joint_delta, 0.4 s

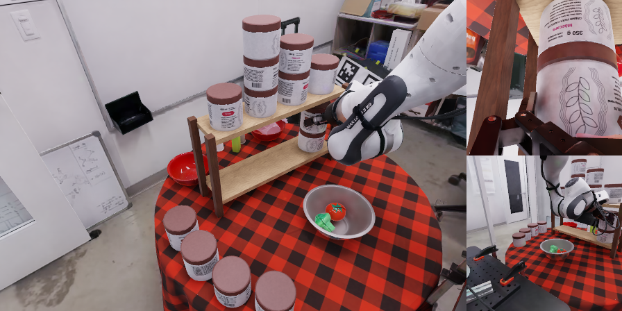R joints -11 50 -7 -110 10 208 1, 721 -260 189, 68 -33 -65, 43 90 0, 88. Camera 294 493 720, 59 -50 -63, -68 -73 -5

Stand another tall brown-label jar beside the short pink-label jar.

R505504496503506502501500
